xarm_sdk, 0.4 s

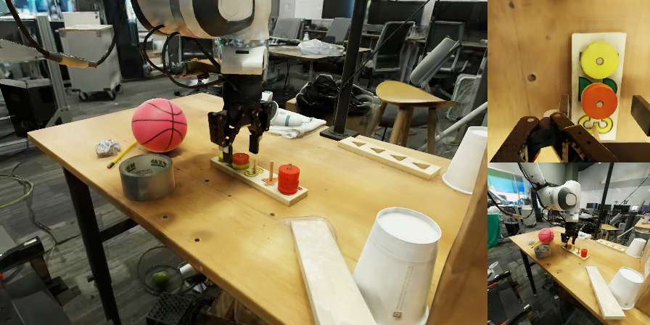R 565 13 38, -1 0 -100, 100 -5 -1, 62. Camera 148 -384 305, 65 61 -44, 69 -72 2
arm.set_servo_cartesian([564.9, 13.2, 37.9, -179.7, -0.1, 87.1])
arm.set_gripper_position(637)

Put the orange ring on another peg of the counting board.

arm.set_servo_cartesian([564.9, 13.4, 37.8, -179.5, -0.1, 87.2])
arm.set_gripper_position(227)
